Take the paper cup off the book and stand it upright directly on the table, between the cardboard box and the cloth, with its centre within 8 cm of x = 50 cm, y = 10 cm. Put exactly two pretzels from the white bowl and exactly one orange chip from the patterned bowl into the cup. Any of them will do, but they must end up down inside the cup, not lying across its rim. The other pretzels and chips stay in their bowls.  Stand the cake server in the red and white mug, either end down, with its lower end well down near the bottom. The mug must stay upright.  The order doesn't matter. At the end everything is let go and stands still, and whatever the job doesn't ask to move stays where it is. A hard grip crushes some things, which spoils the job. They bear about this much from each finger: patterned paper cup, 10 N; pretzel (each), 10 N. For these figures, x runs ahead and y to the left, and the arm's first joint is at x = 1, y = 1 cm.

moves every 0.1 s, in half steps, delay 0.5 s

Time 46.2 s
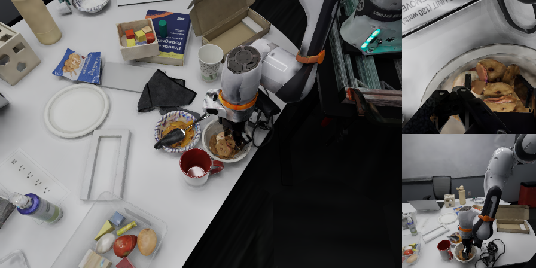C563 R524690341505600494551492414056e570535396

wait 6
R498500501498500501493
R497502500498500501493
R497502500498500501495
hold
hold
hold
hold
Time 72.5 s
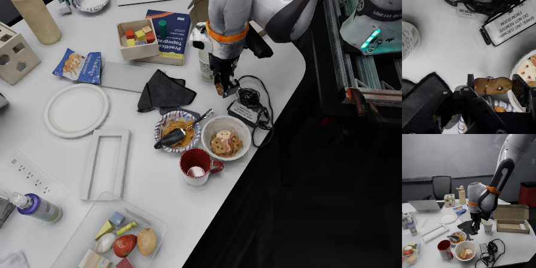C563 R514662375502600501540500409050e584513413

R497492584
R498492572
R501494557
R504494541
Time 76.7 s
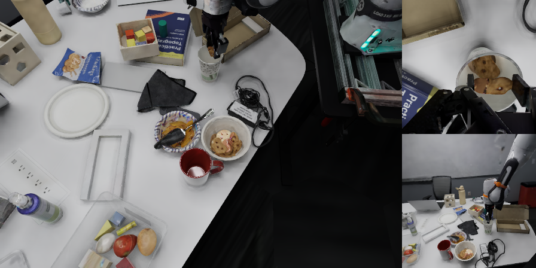C563 R511665411502600500539499408050e583512425

R493506501
R497504500
hold
hold
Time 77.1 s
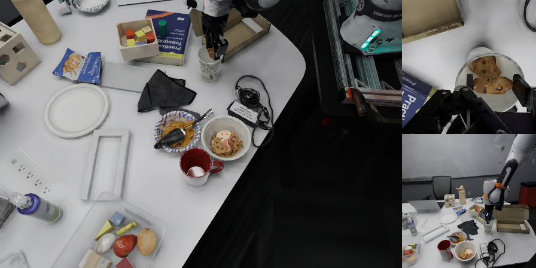C563 R510666411501600500540499408057e582513425

hold
hold
hold
R501472502
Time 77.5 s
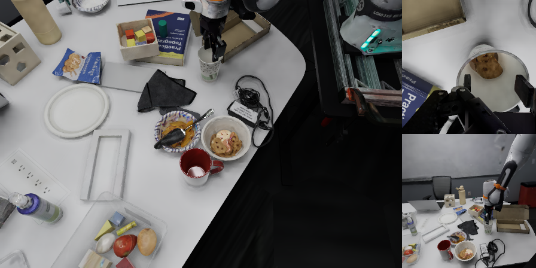C563 R509667411500600500540500408057e581514425

R503446500
R501428473495498507475
R505416444493496514475
R515432419489494517478
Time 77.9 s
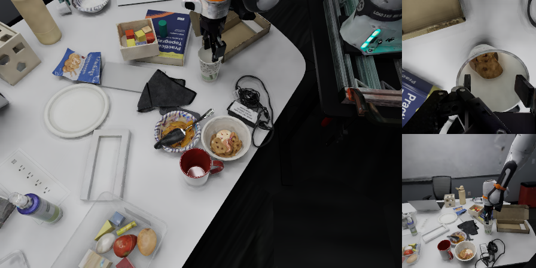C563 R508667411500600500539500408057e581514425

R521454407487494522488
R524476411487494522500
R524496414488494520500
R520508415488494520500
R514514420488492520500
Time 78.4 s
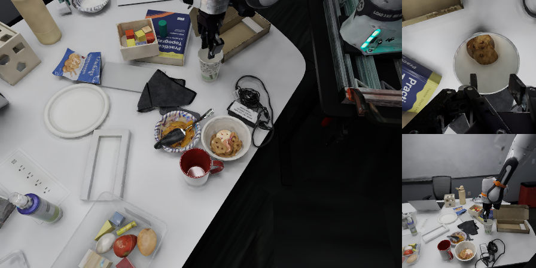C563 R505660407495600499541501409039e584511424

R510530426489490517500
R507546431490490516500
R504552439492490515500
R501560442493490514500
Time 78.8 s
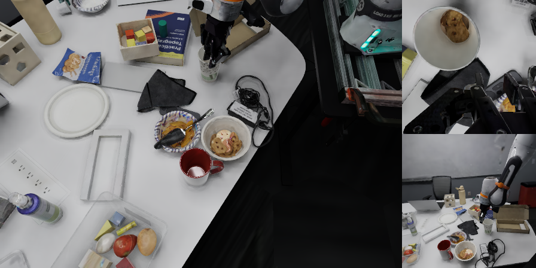C563 R506658390482598491545500411032e587510420

R499558449493490511500
R494552455493490511500
R489544462495492510500
R486532475496494508500
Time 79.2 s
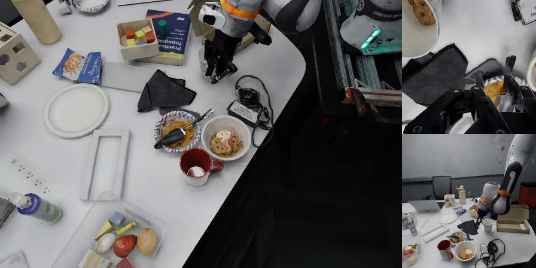C563 R508662378473595484549499413032e583513415

R488526479498494507500
R487520485500494506500
R490516488500496506500
R490514488500496506500
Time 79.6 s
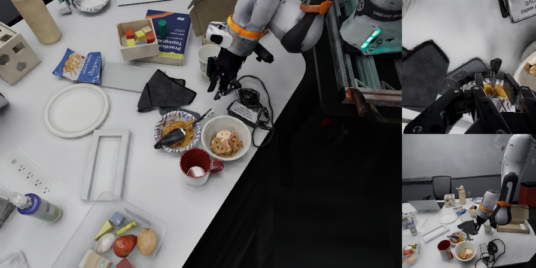C563 R509669371470593480553499415032e578519410

R491514489500496506500
R491516489500496506500
R491514492500496506500
R492510496
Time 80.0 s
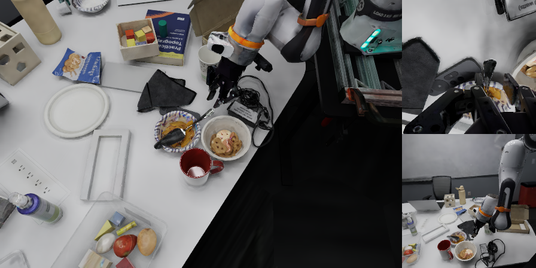C563 R508674366468592477555499417032e574524406

R492506499
R491502505
R491500505
R492500506
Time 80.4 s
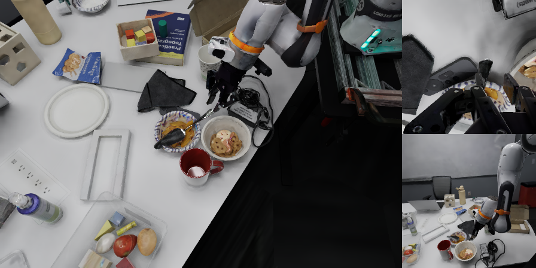C563 R508676364466591476556499417032e573527405

R494500505
R494500505
R495500504
hold
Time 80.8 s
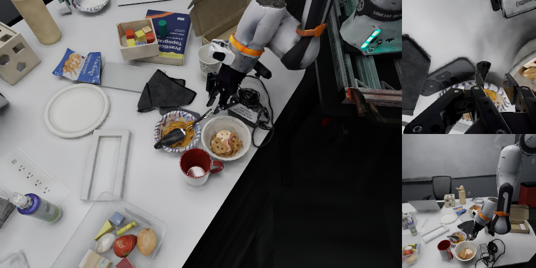C563 R508677363466591475556499417032e572528404

hold
hold
hold
hold
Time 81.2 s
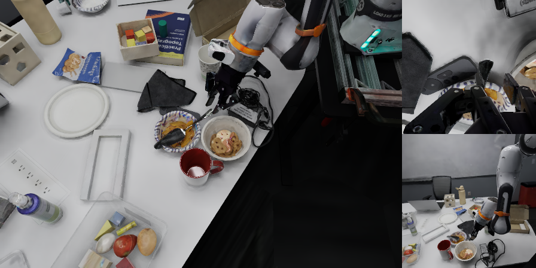C563 R507677364465591476557500418032e572528404

R495514497
R490526495
R486532493
R486534493
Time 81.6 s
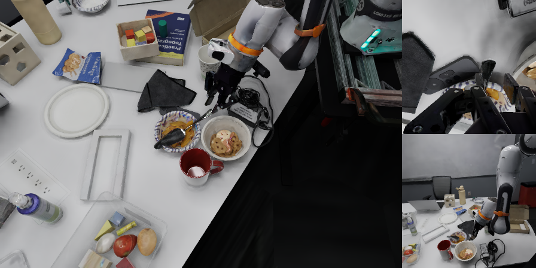C563 R507677364465591476557500418032e571528404

R485530494
R486526496
R486522496
R487518498
R489516496
R489516496
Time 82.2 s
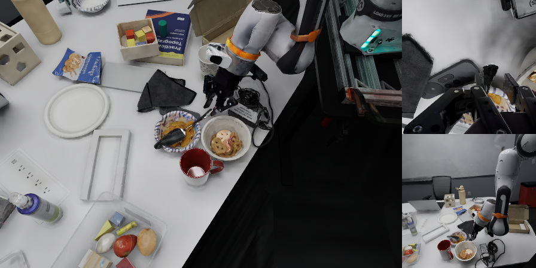C563 R506681364465591476557500418032e569532403

R493512498
R494508500
R496504501
R496500501
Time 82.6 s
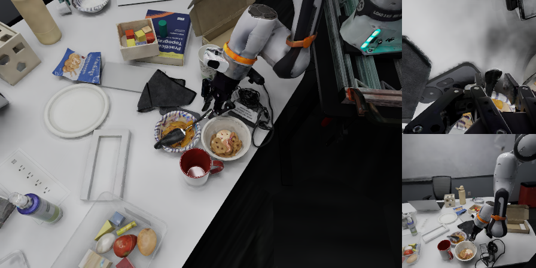C563 R504684363465591476557500418032e567535403

R497500503500500500468
R497500503502500499468
R498500501502500499472
R500500503502500499481
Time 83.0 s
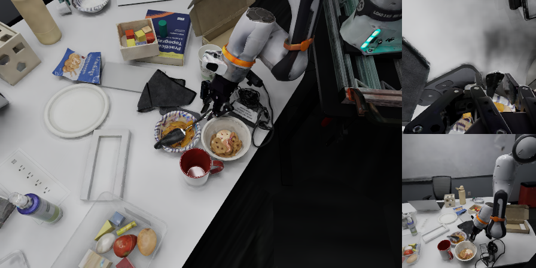C563 R504686363465591476557500418032e567536403

R501500502502500499482
R500500500502500499482
hold
hold
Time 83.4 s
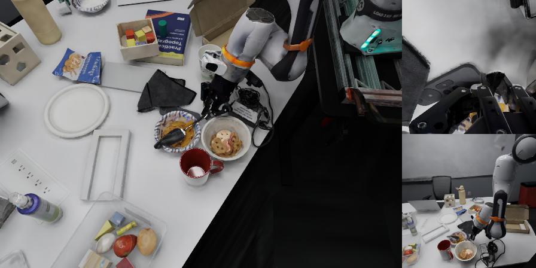C563 R503686363465591476557500418019e567537403

hold
hold
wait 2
R504500502
hold
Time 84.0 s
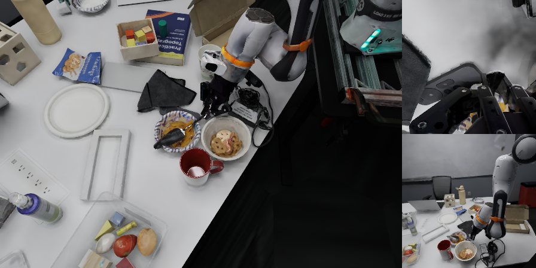C563 R503686363465591476557500418019e567537402

hold
hold
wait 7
R501468502
R501440502
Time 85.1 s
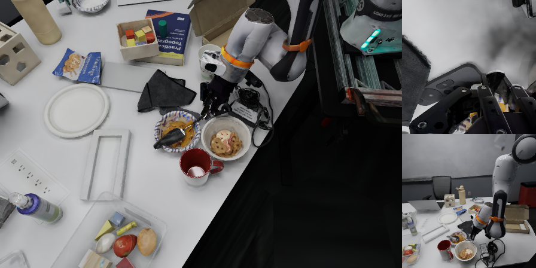C563 R503686363466591476557500418019e567536402

R502406493500504497490
R501380486500508494490
R504370468501520486490
R508372451502530477490
R512380440504536473490
R511390433504538471490
R501400433505540472490
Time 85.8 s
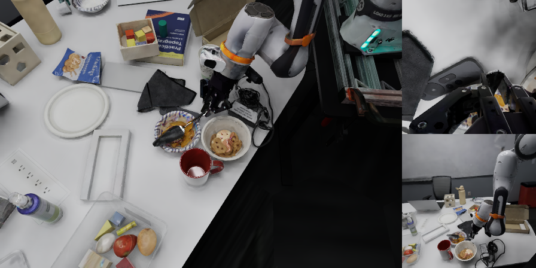C563 R503680363467592478556500417019e570531403

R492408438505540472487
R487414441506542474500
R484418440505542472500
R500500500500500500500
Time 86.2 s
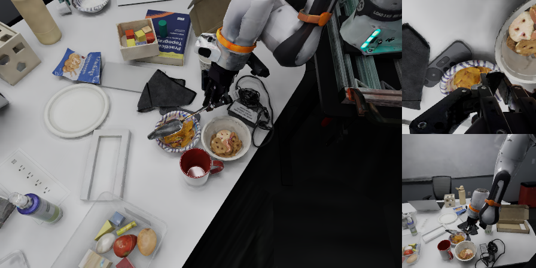C563 R505664357476596484543496410016e582518402

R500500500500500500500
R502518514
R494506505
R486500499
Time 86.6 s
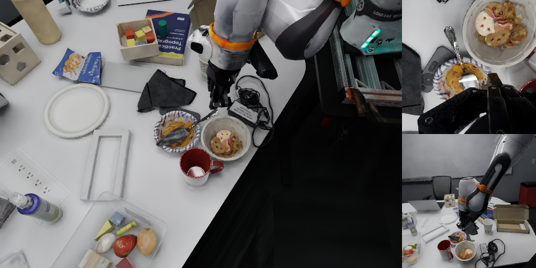C563 R508648347492599492519494402000e591511399

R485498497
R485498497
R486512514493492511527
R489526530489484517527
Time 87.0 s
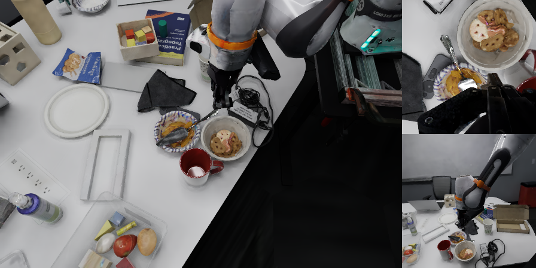C563 R510648347494600493519494402000e593511399

R496546554484476524524
R504558570481470530514
R505548559484474524505
R506550560485472526500
R504550557482470528500
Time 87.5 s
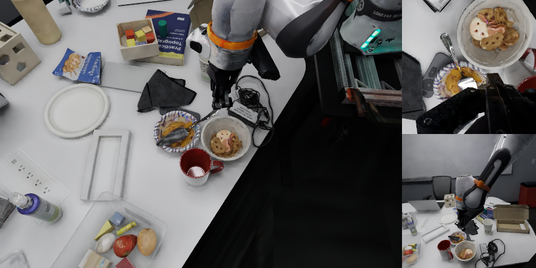C563 R509648347492599492520494402008e592511399

R501542541484474524500
R497552539484476521500
R489556527486478520500
R487556516486478520500
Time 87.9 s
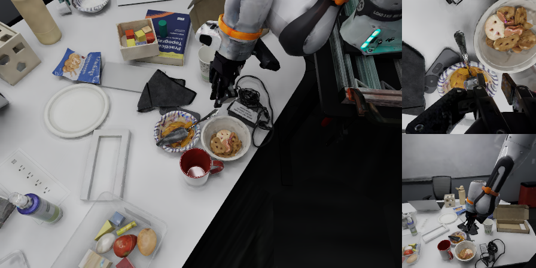C563 R510656357481597482534489406027e588512406

R485552507487482519500
R484544493489488515500
R481536484491492511500
R478526474492494509500
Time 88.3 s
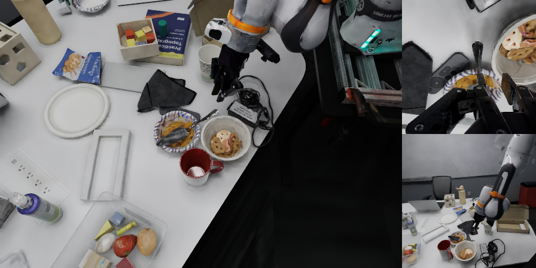C563 R511663366475593474545487412027e580516416

R474520475494494508500
R472516476494494508500
R473516478495496507500
R473518478495496507500
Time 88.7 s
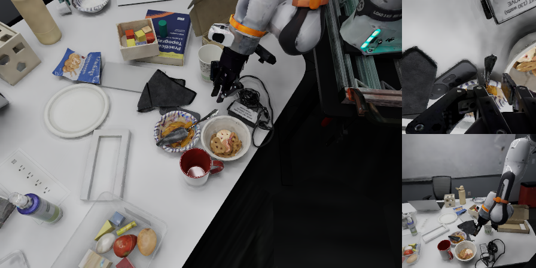C563 R512671369472591470551487415027e572523422

R475520479495496507500
R476516484496496508500
R477512485496496508500
R478506490496496508500
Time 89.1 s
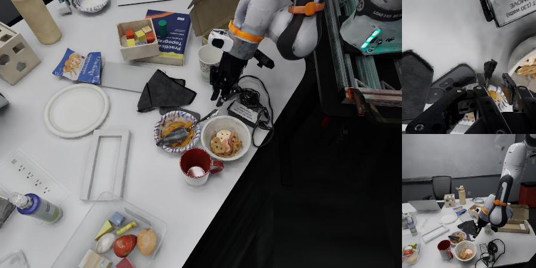C563 R511674367472591468551486415027e570526423

R478504490496496508500
R479502491496496508500
R479502491498496507500
R484502493498498507500
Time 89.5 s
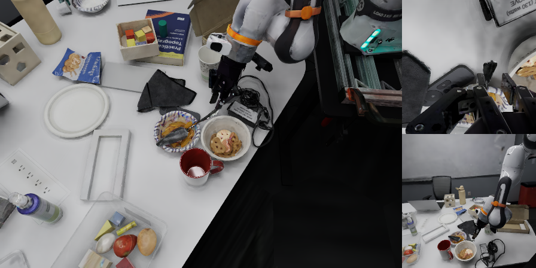C563 R511676366472590468552485416027e568528423

R489502496
R493502498
hold
hold
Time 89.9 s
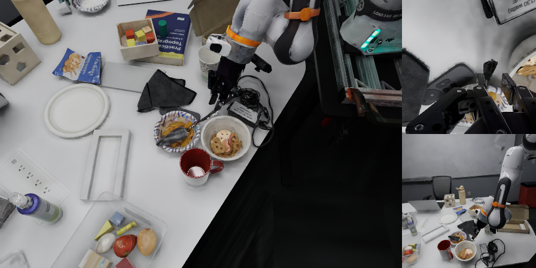C563 R510676365471590467552486416027e568529423

hold
hold
hold
hold
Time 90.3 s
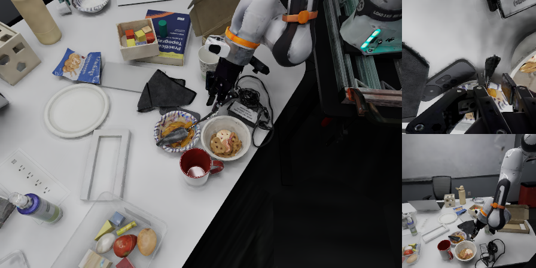C563 R508677365469589466553486416027e566531423

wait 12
R508512501502500496500
R514524501502500493500
R514526501502500493500
R509532495502502493500
R504534492
R500538487
R494538487
R488538486
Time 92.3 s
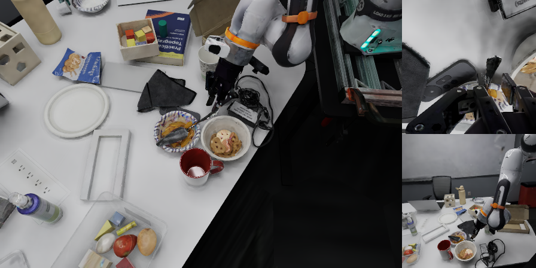C563 R508677365470589466553487417027e566531423

R488538486
R486538486
R488534486
R491528489
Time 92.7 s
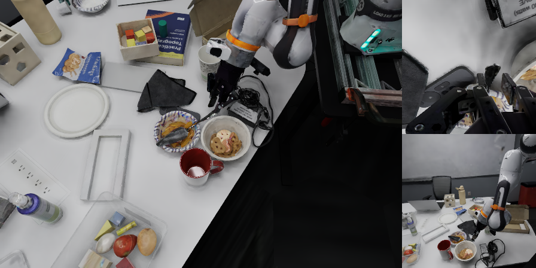C563 R510680365471590467554487417027e566532421

R492524491
R492520494
R492518494
R493518495
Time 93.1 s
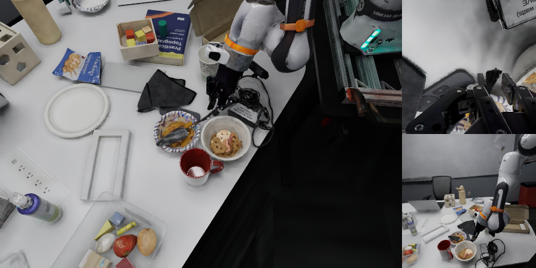C563 R509682364471590467554487417027e564534420

R495516494
R498514494
R497508497
hold
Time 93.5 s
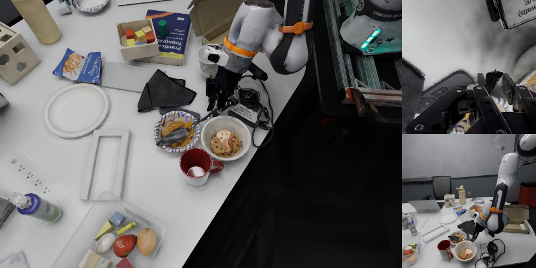C563 R508683364471590467554487417027e564536420

hold
R501496502
R503496503
R504496502
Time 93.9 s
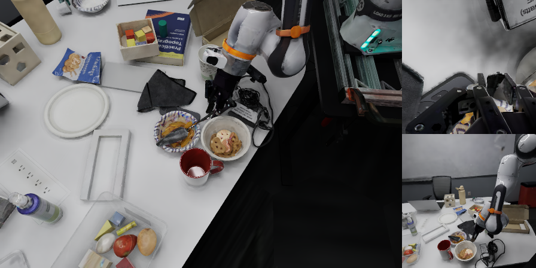C563 R508685363471590467552486416027e563537419

R504496502
R503496503
R501496502
R501496502
R501496502
R501496502
R501496502
R501496502
R501496502
R504498502
R504498502
R504500502
hold
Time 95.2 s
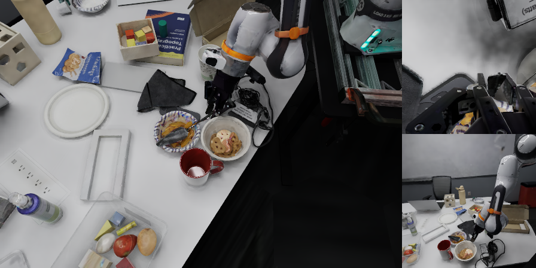C563 R507685363472590467552486416027e563538419

hold
hold
hold
hold
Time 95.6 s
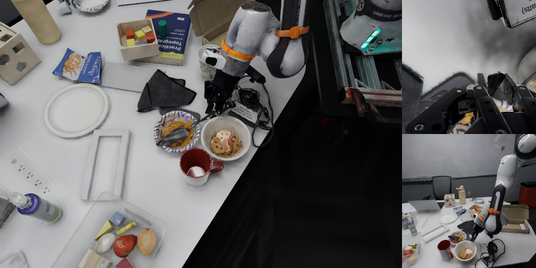C563 R508685363472590467552486416027e563538419

R498500501500500500473
R498500501500500500473
R498500501500500500477
R500500500500500500481
R500500500500500500481
R500500500500500500481
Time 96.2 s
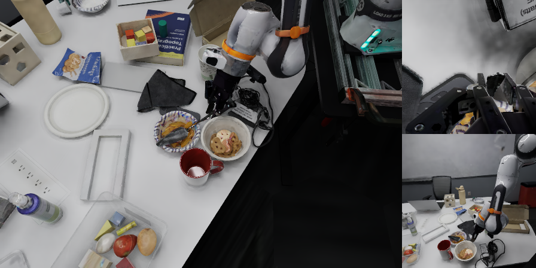C563 R508685363472590467552486416023e563537419

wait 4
R500482500
R500464500
R500444500
R502432499
R505428496
R507430496
R510450497
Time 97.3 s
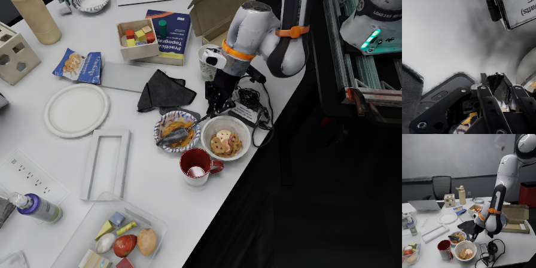C563 R508685363472590467552486416019e563537419

R510470497
R509486495
R505494493
R504498492
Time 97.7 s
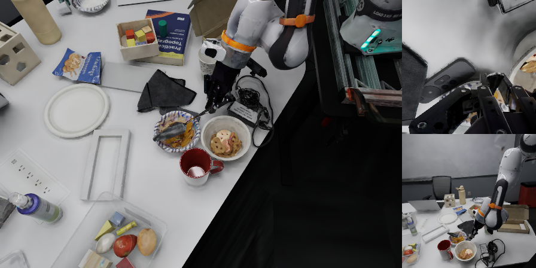C563 R506676363471590468552487416019e567530420

R501498492
R499498496
hold
hold
